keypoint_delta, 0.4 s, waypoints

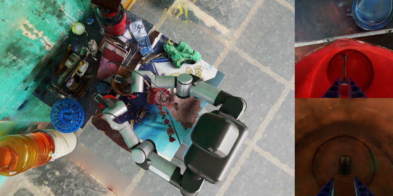R -147 1420 263, -39 91 12, 31 0 95, 29. L -264 1370 114, -35 91 24, 65 5 76, 12. Camera 1501, 0 99 12, 100 0 0

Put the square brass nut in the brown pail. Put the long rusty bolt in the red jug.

R500500499499500496502500504 L501500501510500511493500492
